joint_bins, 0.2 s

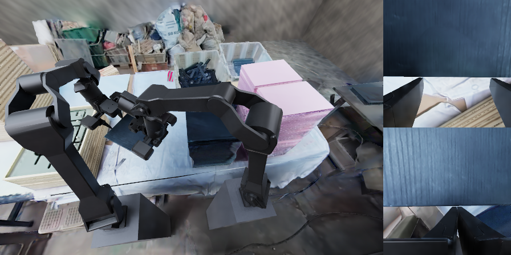R joints 55 107 82 -55 1 1, 225 80 272, 11 13 -99, 81 -59 1, 0. L joints 8 115 92 -73 7 134, 359 260 268, -7 -14 -99, -81 58 -2, 59. Camera -80 -8 766, 58 -9 -81, -14 -99 0

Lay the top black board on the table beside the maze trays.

131 133 127 134 128 136 0 129 133 127 133 127 134 178
